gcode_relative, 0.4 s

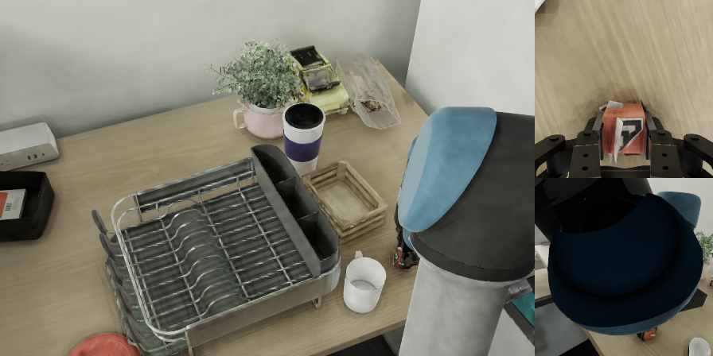R 466 -168 23, 0 -1 -100, -93 36 0, 27. Camera -48 353 972, 63 -28 -73, -40 -92 0

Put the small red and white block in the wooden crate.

G91 G1 X21.2 Y5.8 Z44.1 A0.0 B0.0 C0.0 S0.2
